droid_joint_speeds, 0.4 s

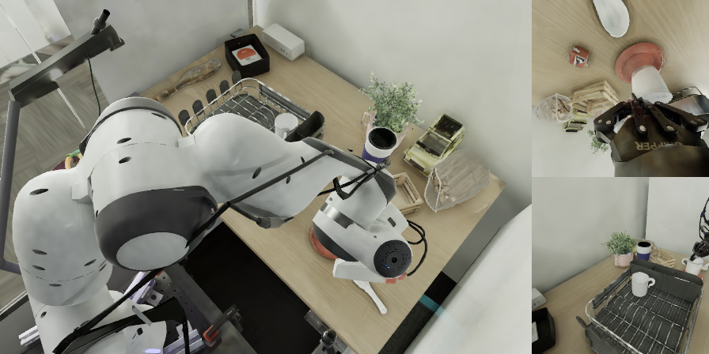R joints -12 23 -16 -122 66 137 -119, 567 -205 315, 43 37 -82, -62 79 4, 6. Camera 134 -315 1168, 38 37 -85, 70 -72 0

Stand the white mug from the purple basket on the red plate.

[-0.03, 0.09, 0.03, 0.03, 0.07, 0.02, -0.08, 1.00]
